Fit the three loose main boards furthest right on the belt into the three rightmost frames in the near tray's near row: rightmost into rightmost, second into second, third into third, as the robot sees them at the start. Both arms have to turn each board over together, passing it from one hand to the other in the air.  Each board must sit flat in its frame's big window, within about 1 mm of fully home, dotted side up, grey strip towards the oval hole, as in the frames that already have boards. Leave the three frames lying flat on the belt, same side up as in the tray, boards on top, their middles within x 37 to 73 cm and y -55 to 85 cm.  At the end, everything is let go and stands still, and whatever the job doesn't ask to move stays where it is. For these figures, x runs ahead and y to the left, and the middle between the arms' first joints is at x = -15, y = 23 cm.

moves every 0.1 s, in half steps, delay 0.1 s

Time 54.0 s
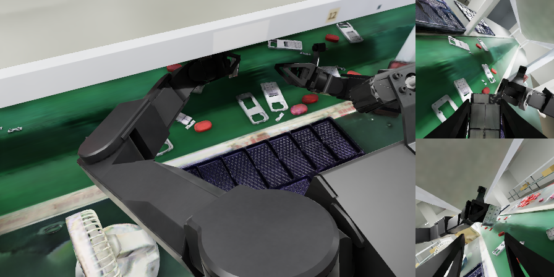C550 R547637432410456503474558577049e629618391 L519632434573515566557432453038e454610334

R507476499475508522500 L564448524514512482500
R506486496486504511500 L535464520508506491500
R502484496488504512500 L527462518508504491500
R502478505485508515500 L528458517512506488500
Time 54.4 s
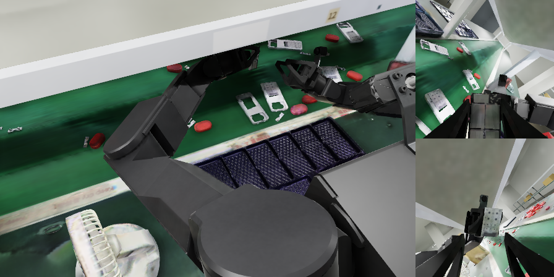C550 R548634433417446514470565570049e630619390 L530628436579505561547431445038e461614339

R499476502485506515500 L531460520510506487500
R503482499492502509500 L528466515507504490500
R497484501495500507500 L516470514505502493500
R494482508493504506500e506504496 L510468513505502493500
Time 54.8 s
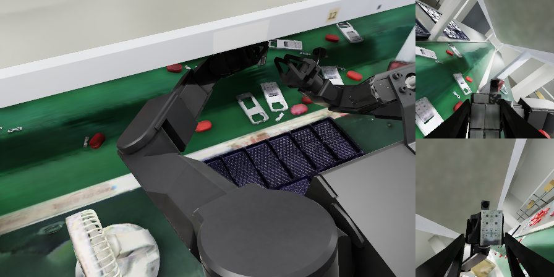C550 R547631433421442520467567566049e630620390 L536626437582499557540431440038e466614342

R489478506496502505500e504504495 L507468514506500492500
R494474504496502509500 L515464511506502492500
R492478508495502507500 L516466509505502493500
R489478504495502507500 L510468511507500494500
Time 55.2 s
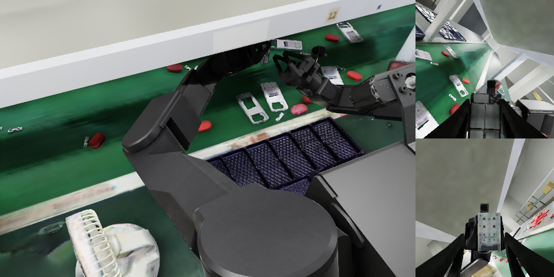C550 R546629435423441524468569565049e631620389 L538625438583496556537430439038e468615343

R487478501498500505500 L509470510507500494500
R485474500498498505500 L509470510505500493500
R488478503 L507472510504500495500
R494482499 L500472509
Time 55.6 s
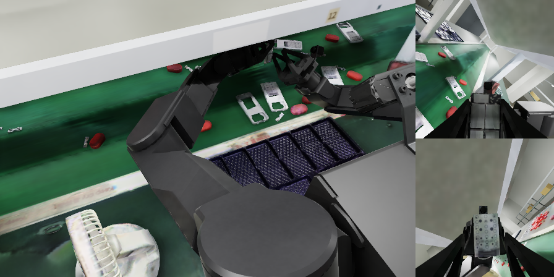C550 R544629435424441526467570563049e630620389 L540624438584494555536430438038e469615344

R495484502 L499472508
R495484502 L499472508
R495486502 L499472508
R495486502 L499472508
R494486499 L499474506
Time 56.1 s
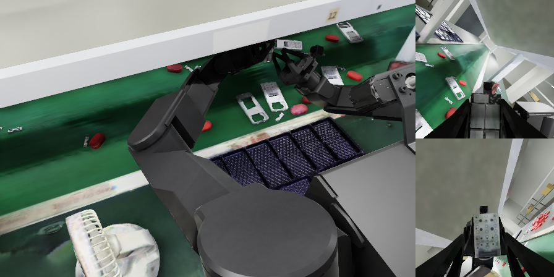C550 R544628435424441526467570563049e630620389 L540624438583493555535430438038e469615344

R496490500 L500482504
R498496499 L500484504
L500486504
L499490502
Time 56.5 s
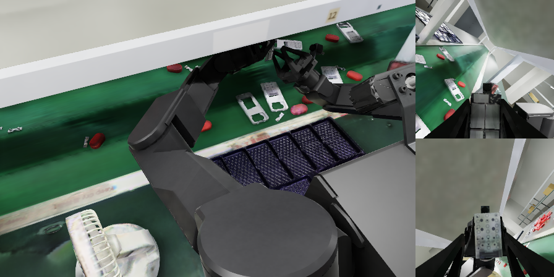C550 R544627435424440526466570563049e630620390 L540622439583492555535430438038e470615344

hold
hold
hold
R492500499503500503500
R487500499507500505500
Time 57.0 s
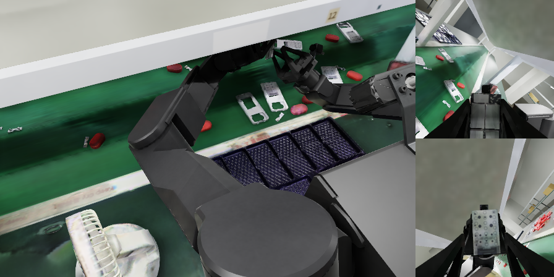C550 R543627434425439525465569563049e629620390 L540622439583492555535430437037e470614344

R482504501507500503500
R496508509
R499502513
R497494512
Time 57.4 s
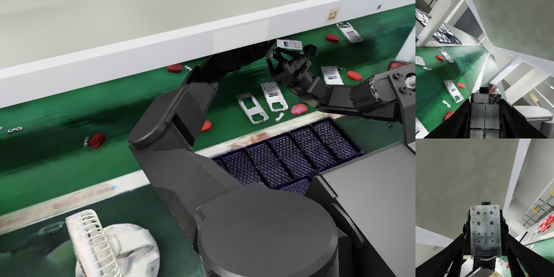C550 R540627434426437522462567564049e625622390 L540622439583492555535430437037e470614344

R496492509
R499494506
hold
R503502503
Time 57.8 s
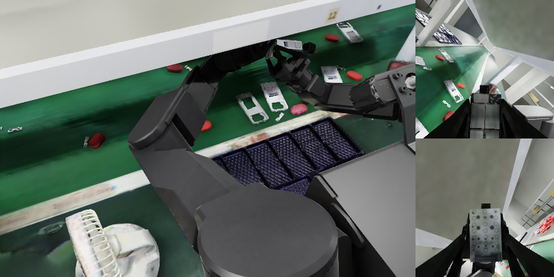C550 R539625434426437522463567565049e625621390 L540622439583492555535430437037e470614344

R505502504
R505502504
R505502504
R505502504
R503502503
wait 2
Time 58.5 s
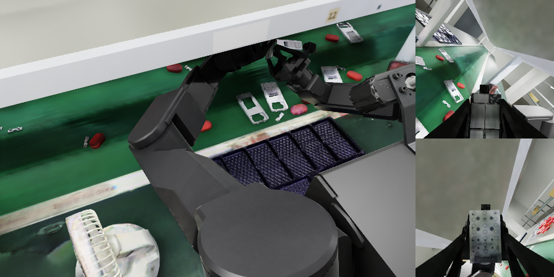C550 R539625435426437523463567565049e625621390 L540622439583492555535430437037e470614344

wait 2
R502502501
R504502502
R502502501500500500495
R502502501500502500495
R502502501500500500491
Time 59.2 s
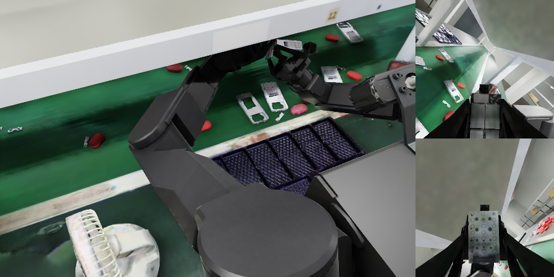C550 R539625435426437523464566565045e625621390 L540622439583492555535430437037e470614344

R501500498500498500491
R500502500499500502491
R500502500500500500491
R498502499500500500495
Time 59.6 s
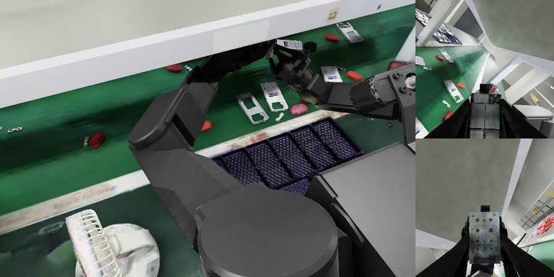C550 R539625435426437523463566565036e625621390 L540622439583492555535430437037e470614344

R500500500500500500495
R500502500500500500495
R498500499500500500506
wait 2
L500500500500500500515
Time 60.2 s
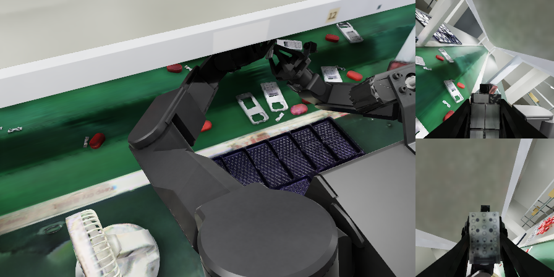C550 R539625435426437523463566565036e625621390 L540622439583492555535430437037e470614344

L500500500500500500515
L500500500500500500510
hold
hold
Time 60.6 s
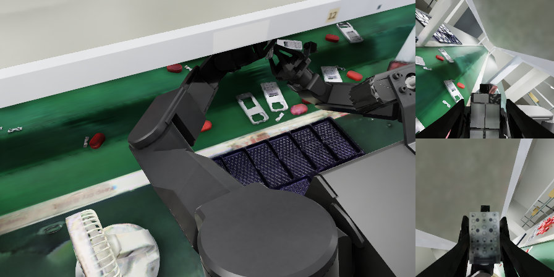C550 R539625435426437523463566565036e625621390 L540622439583492555535430437051e469614344

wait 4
R506506496 L488502493
R511510494 L474504484
R519526495500502491500 L466508463498504505500
R527546494498504479500 L465516445495506511500
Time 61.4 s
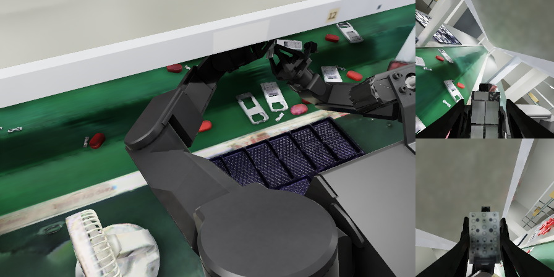C550 R539626434426437522464566566037e627621390 L536621437584493554535431437051e465614342

R525544498498508471500 L488516429495510517500
R516534498497506466500 L513524416493516525500
R507512490498500479500 L527518429496516520500
R497510488498500479500 L530516432496516520500e475504474
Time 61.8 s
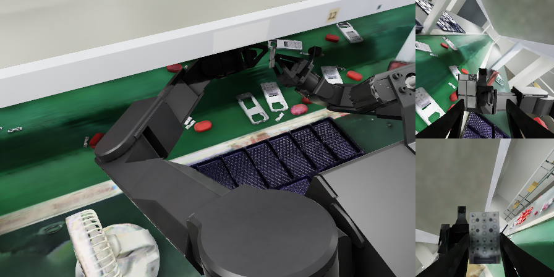C550 R542635435416454529481574565037e634618389 L534623425587506549540433438051e455612335

R492512499499504473500 L527520429495516526500e474500475
R500500496501500478500 L519508443500512515500
R499496497501500478500e529478498 L519516441498512519500
R493506501499504471500e528478497 L525532432492514527500
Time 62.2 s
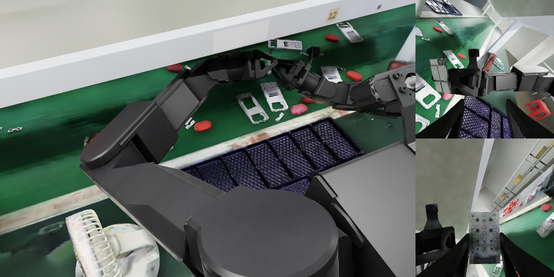C550 R540640436410472532499577563037e638615389 L538626415588521543545436438051e451611331

R498496499501502483500 L523520438497514521500
R497496497501500483500 L522510444502514521500
R494506504501504474500 L521522437498514525500
R498500499501502478500 L519520443497514521500
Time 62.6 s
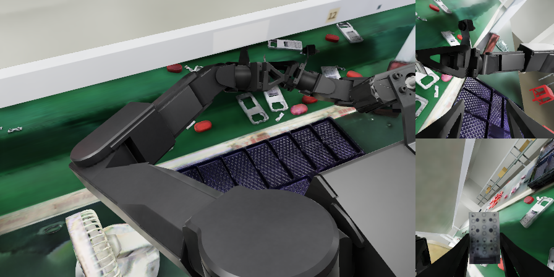C550 R538643437408488537515577562037e640612389 L542630403587536534549441436051e448608330

R499504497501502478500 L518522440500514520500e491502490
R496514500501502474500 L517528437502514525500e493502490
R496508498501500478500 L518522440499512517500
R497506501501502478500 L518532438498514519500
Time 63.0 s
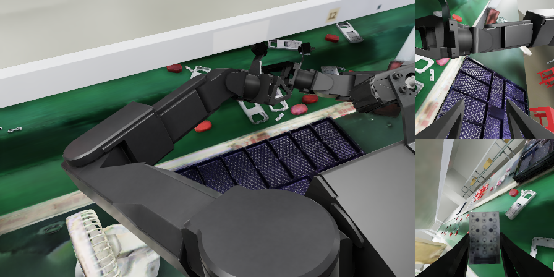C550 R536647438408504539529575560037e641608390 L545634393584548527551448432051e447607329

R499516502501504474500 L516540433500516524500
R498512499501502478500e504490502 L512532438502514521500
R496512498501500478500e502492501 L510528437502514521500
R497516503499504478500 L509534434503514523500
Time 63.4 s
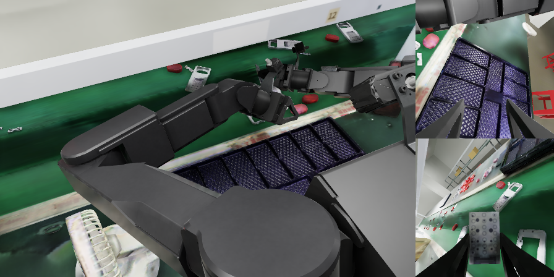C550 R536653439412521542544569558037e640605392 L548641382578560520553456427051e446606329

R494512499500502480500 L511534435502514521500e500510496
R488506497501500478500 L510534432502514521500e501514494
R485514495500500476500 L511536431503514519500
R482512492501500478500 L512542422499516517500
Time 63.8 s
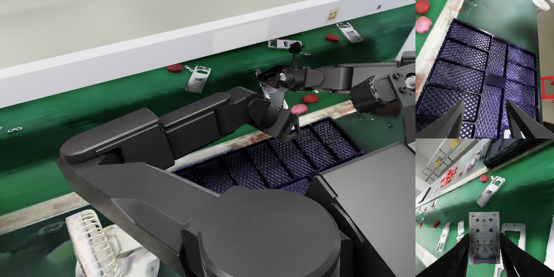C550 R537658441419537546559560554037e639604393 L549646371569571516552467422051e447606329

R484510493501500478500 L510546423498514519500
R485510494499500478500 L507544424502514521500
R486506498499500478500 L510540422501514518500
R484504497499500478500 L512536418498514519500
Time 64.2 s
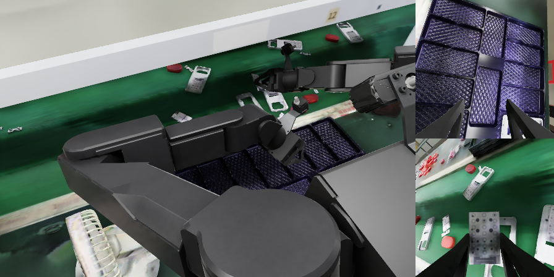C550 R536662441429552547570550551037e634601396 L549654360558580513551476417051e448606330

R484506497500500476500 L510536417497514521500
R485506495501500478500 L517530418499516517500e521532507
R484504497501500478500e469496510 L515528417499516517500e525536509
R487508499500502476500e465494511 L514530412496512518500
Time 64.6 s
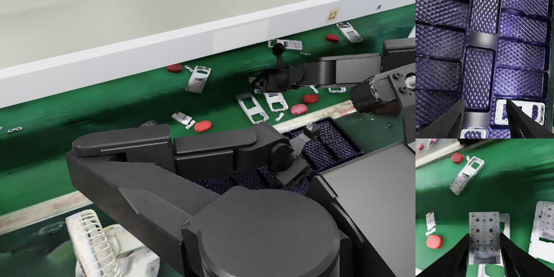C550 R535666441441565548580536548037e627599398 L548660347545589511549485414051e451609332

R485504500499502482500 L514524419497514516500
R483500504500502480500 L515522415497516516500
R492506508501506474500 L507526415497512521500
R493510510500504476500 L512524413495512517500
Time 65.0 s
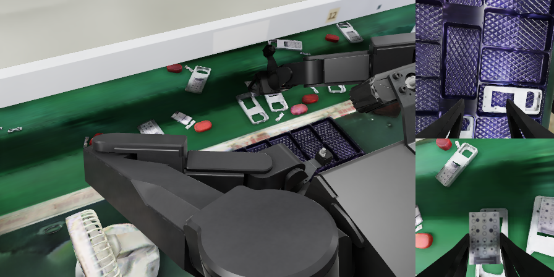C550 R533669441454575548586524544037e619598400 L548665335530595509547494412051e458613336

R491512511502502477500 L513526416495512515500
R500514515502506477500 L507528424497510516500
R499514513500504480500 L507528429496510514500
R497508512502502486500 L510520443496510509500
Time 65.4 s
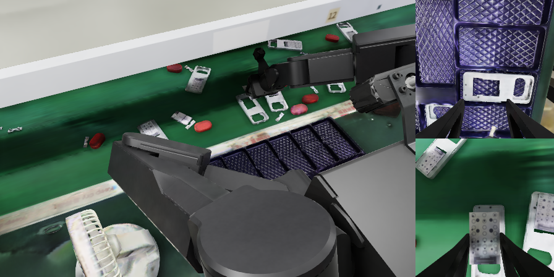C550 R531672440467582547590512543037e610596402 L548670322517598508543500410051e467618341

R500512515503504488500 L507520459495506507500
R502518514502502490500 L508522473
R502518510501502492500 L505524478499502502500
R505518509501502492500 L504522480
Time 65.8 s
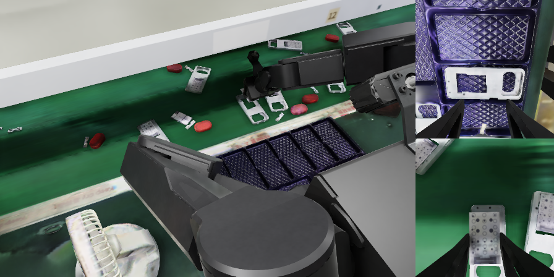C550 R530675442473583549591506542037e605596402 L548673317514599506541500409051e472622342

R504516506501502494500 L505520483498502504500
R505516504501502494500e491514496 L506520485
R507516505501502494500e493514497 L508520486
R504522502 L505520485499502502500
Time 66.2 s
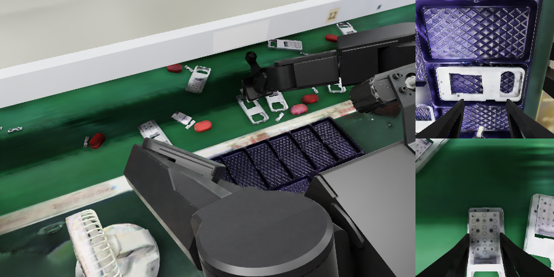C550 R530677443476583550591502541037e602597402 L548676315512599506540500409051e474624341

R503518499500502496500 L504514486
R504510502 L506508492
R502506501 L508506492e502518490
R505506502 L508506492e502518490
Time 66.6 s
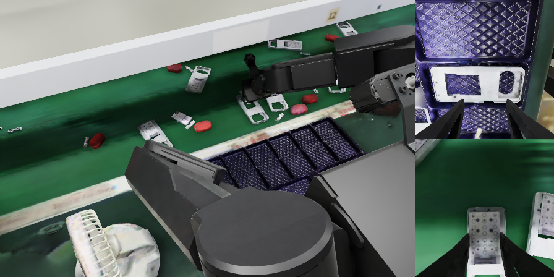C550 R530678443477584550591501540037e601598401 L548678315511599506540501408051e474625341

R505506502 L505504493
R506506501
R504506500
R505506498
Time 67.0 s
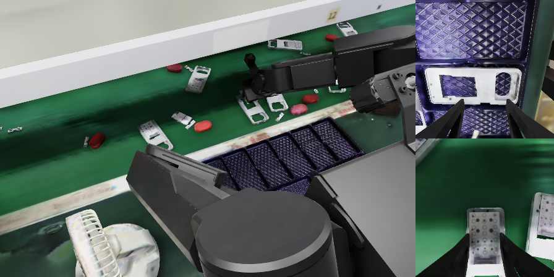C550 R530678443478584550592501540037e601598401 L549678314511599505540500408051e475627340

R503504499
hold
hold
hold
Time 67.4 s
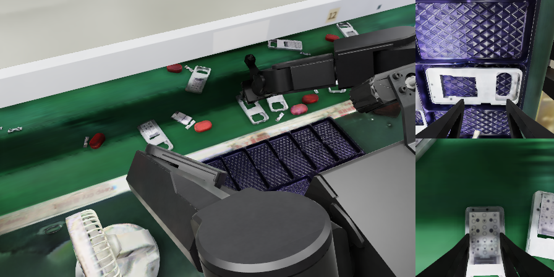C550 R530679443478584550592500540037e601598401 L549678314511599505540500408051e475627340

R500504504500500500490 L508522501
R499508506 L512540503
R500508504 L506536501497500503500
R496510500 L498526499e491520481
R495510502499498502490 L499522497e487522475
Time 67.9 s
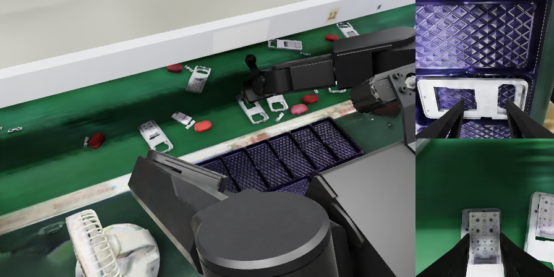C550 R531680444478584550592500540037e600599401 L551684314512599505538500407051e475630338

R497512503 L496522498
R501514503 L493516501
R497514501 L494506504
R496514498 L496504500e489510484
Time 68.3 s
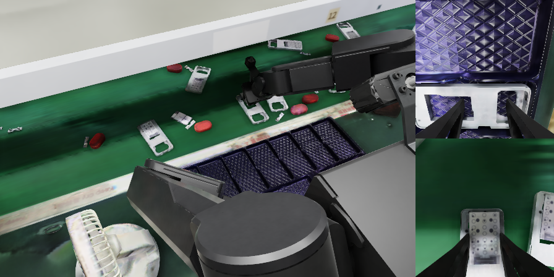C550 R530683445478584549592501540036e600600401 L551687314511599504539500408051e474633335

R498512499 L496502498e488512482
R500510500 L496504498
R498506499
R498504499 L497500503
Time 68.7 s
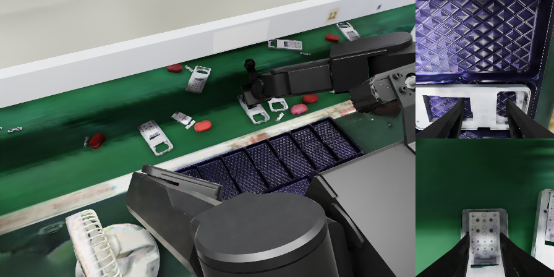C550 R531684445478584549592500540036e599601401 L551687314512599504539499408051e473634333

R496502498499500502514 L496500500
R498502499499500502512
R498502499500500500508
R501504498
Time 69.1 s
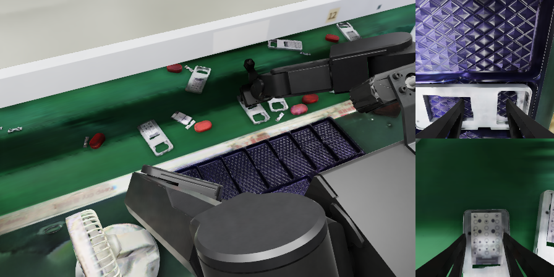C550 R530684445477584549591501541046e599601401 L551687314511599504539499408051e473634333

R501504498
hold
R501500498
R501496498
R501490498
R498484499 Le494508489
R500478500 Le493510486
R499478502
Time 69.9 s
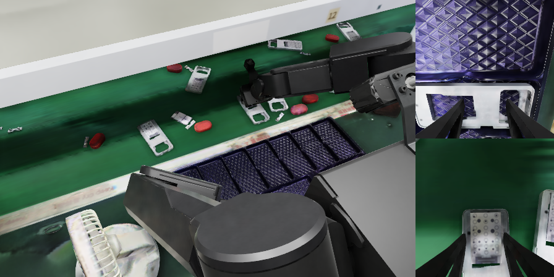C550 R531684444478584550592500540046e599601401 L550687315511599505540500408051e472634332

R496482498 L504502495
R496484498
R496484498
R496484498
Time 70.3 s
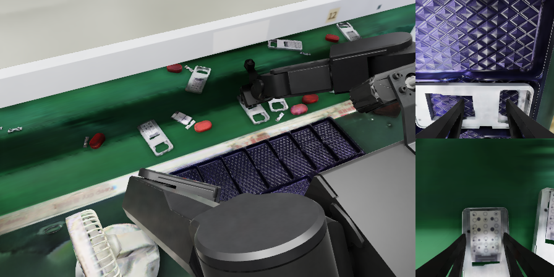C550 R531684444478584549592500540046e599601401 L551687314511599504539499408051e472635332

R496484500
R498486505
R503490508
R503494503
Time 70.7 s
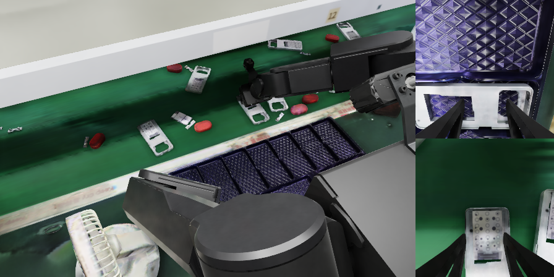C550 R530682444477584549591501541046e599601401 L551687314511599504539500408051e472635331

hold
hold
hold
R503498503500500500467 L500500500500500500465
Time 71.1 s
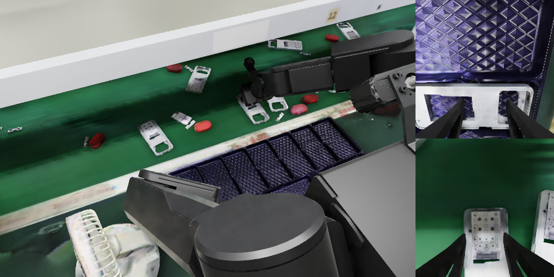C550 R530682444477584549591501541046e600600401 L551687314511599504540500408051e472635331

R505496504500500500467 L500500500502500501465
R505502504500502500480 L500500500500500500478
R503508503 L500502496498500499490
R500514500 L497500497500500500490
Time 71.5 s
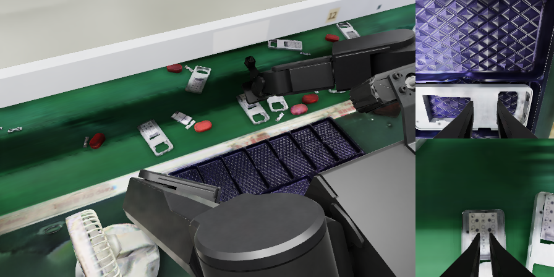C550 R531682445477584549591501541012e600600401 L551687315511599505539500408027e472635331

R501520498 L499500497500500500490
R502520501
R502522501
R502522496
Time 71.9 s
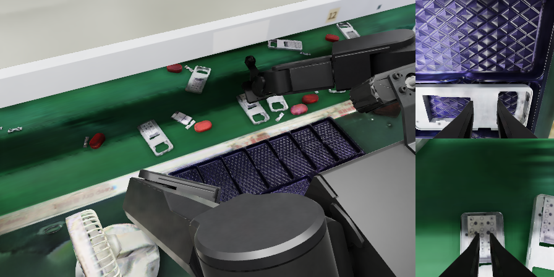C550 R531682446477583550591501540012e600600401 L551687315511599505539500408027e472635331

R501520494
R497516492
R496514494
R496512494
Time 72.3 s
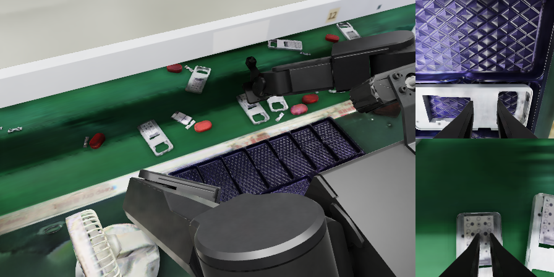C550 R531683446478584550592501540012e600601401 L551687315511599505539500408027e472635331

R497510492
R496506494
R496506494
R500502496 L501492503500500500505
R501498498 L501484507
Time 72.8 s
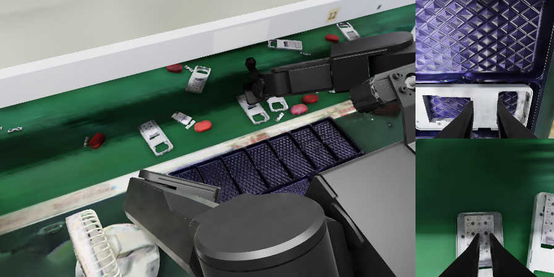C550 R531684446478584550592500540012e600601401 L551687315511599505539500408027e472635331

R502484501 L502472510
R502470501 L501462507
R501460503 L504442511
R497458501 L505428513
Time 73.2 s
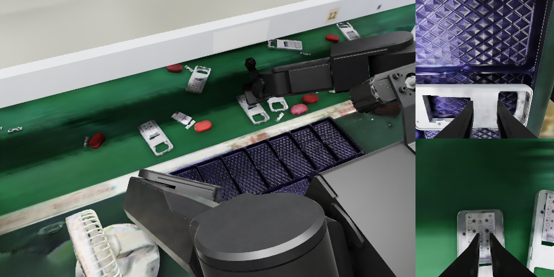C550 R530683444478585548591501541012e600600401 L549682313509600503540499408027e472633333

R498448510504498502540 L498422523502504495500
R497446512504496502540 L485422528501506492500e481424544
R490454502505494504530 L465432544503504493500e448402534
R488464497505492502511 L451442546501504492500
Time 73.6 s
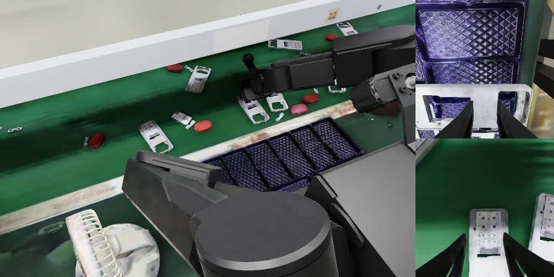C550 R528677443476584548590501543053e600598402 L547669316513599500536495407027e468624337

R495474498504494502500 L457462538
R490476502505494502500 L454468541502498496500e435412493
R485476500505492502500 L456464540497508492500e432394490
R487478501506492501500 L446466557507502499500
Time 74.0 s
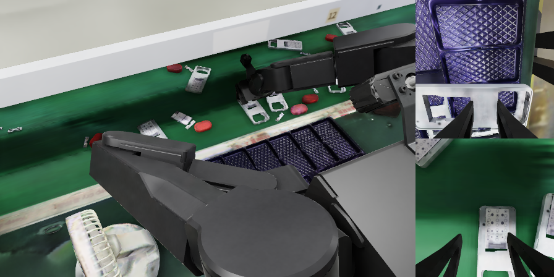C550 R526677440474584547589502546056e600597402 L539663321519598495531489405027e455609336

R481480498506490501500 L443476551501496498500
R472482494507488503500e496502498 L448478545496504494500
R476482496505490502500e498502499 L454480554505496498500
R474488489500492504500 L450484559506494501500
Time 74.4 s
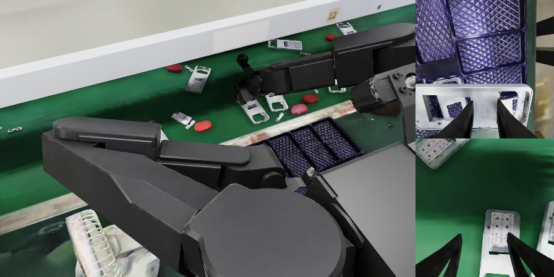C550 R523675440470582548586501551056e599597402 L529659327521598493530486406027e443595329

R472496483503490503500 L452482544498504495500e464442462
R467498481505488502500 L429480563502500496500
R462498481504486502500 L421482575504498500500
R466498483504486502500 L428488564499498497500
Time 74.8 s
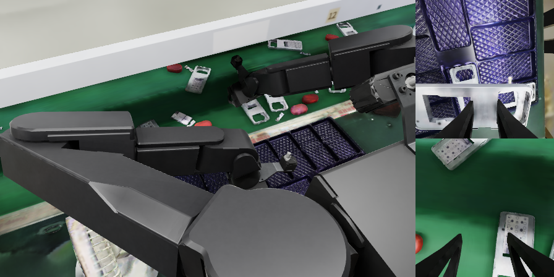C550 R517675436465581546582502558056e597598401 L519657333525596486521481404027e436585321

R472496490505488502500 L430490565502500496500
R487496499504494500500 L446492553
R488496501503496499500 L449492552503498499500
R481496498504492500500 L444492548500506496500
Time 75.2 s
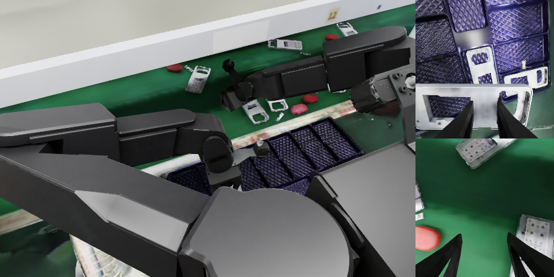C550 R512676433461581545578502563056e594598401 L510657338528594482515477404027e432581315

R482494501506494501500 L442494553504498500500e489492480
R483492499504494500500 L436498555506496501500e489496480
R482492501504492502500 L439502550503502497500
R484492502504494502500 L436510551504500502500
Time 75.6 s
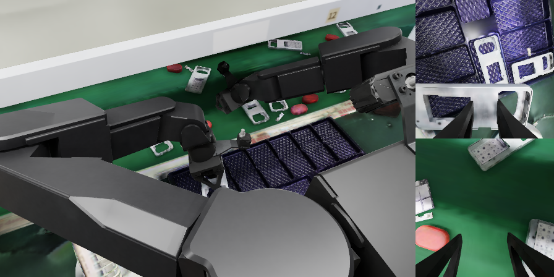C550 R508676431458580543574502567056e592599401 L499657345530593480509477403027e431579313

R486488502506494501500 L432514555505496502500
R482488501506494501500 L434512552506498501500
R481488498504492500500 L428516556507496503500
R486488502504494500500e498502499 L455510537504496502500
